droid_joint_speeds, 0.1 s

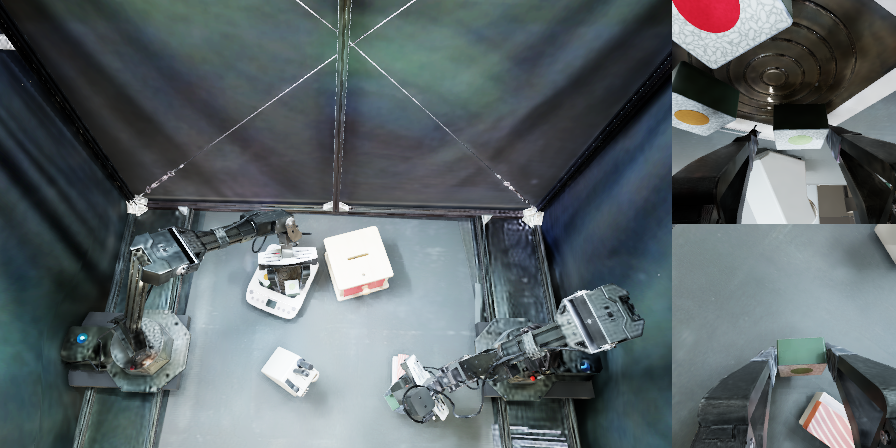R joints 17 -8 66 -9 -17 -12, -111 -150 63, -27 69 -67, 82 53 22, 36. L joints 39 27 5 -25 75 -52, 167 116 53, -48 -5 -88, 17 -98 -3, 49. Camera -222 15 1254, 44 -1 -90, 2 -100 2

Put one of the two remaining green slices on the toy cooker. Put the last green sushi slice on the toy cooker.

[-0.57, 0.22, -0.86, -0.69, 1.09, -0.28, 0.62, 0.05, -0.47, 0.26, -0.01, 0.11, -0.02, 0.22]
